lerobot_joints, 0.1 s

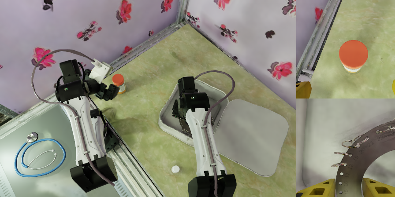R joints 55 144 137 -72 5 23, 313 123 75, 16 11 -98, 53 -85 -1, 28. L joints 70 30 33 -62 34 45, 135 410 154, 67 23 -71, 30 -95 -2, 87. Camera 30 2 837, 25 32 -91, 78 -62 0
{"right_j1.pos": 55.1, "right_j2.pos": 144.3, "right_j3.pos": 137.3, "right_j4.pos": -71.9, "right_j5.pos": 4.6, "right_j6.pos": 23.0, "right_grip.pos": 30, "left_j1.pos": 70.0, "left_j2.pos": 30.3, "left_j3.pos": 33.2, "left_j4.pos": -61.6, "left_j5.pos": 34.1, "left_j6.pos": 44.8, "left_grip.pos": 94}

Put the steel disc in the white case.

{"right_j1.pos": 54.9, "right_j2.pos": 148.1, "right_j3.pos": 136.8, "right_j4.pos": -69.9, "right_j5.pos": 3.8, "right_j6.pos": 21.1, "right_grip.pos": 26, "left_j1.pos": 69.6, "left_j2.pos": 29.8, "left_j3.pos": 32.9, "left_j4.pos": -61.9, "left_j5.pos": 34.5, "left_j6.pos": 43.8, "left_grip.pos": 94}
